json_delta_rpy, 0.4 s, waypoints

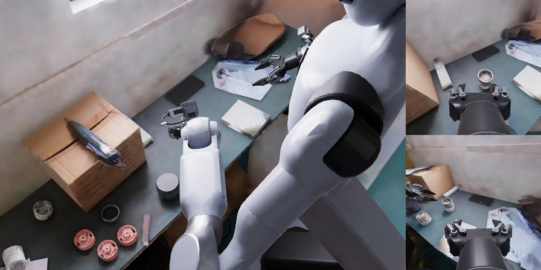R 297 -334 189, 79 20 -58, 24 -97 -1, 90. L 445 -60 130, 48 -59 -65, -76 -65 3, 69. Camera 36 691 1018, 28 -62 -74, -91 -41 0

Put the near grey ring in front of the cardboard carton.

{"left": {"position": {"x": -6.8, "y": -44.0, "z": 5.2}, "rotation": {"roll": 0.3, "pitch": -0.3, "yaw": -3.0}, "grip": 0.78}}
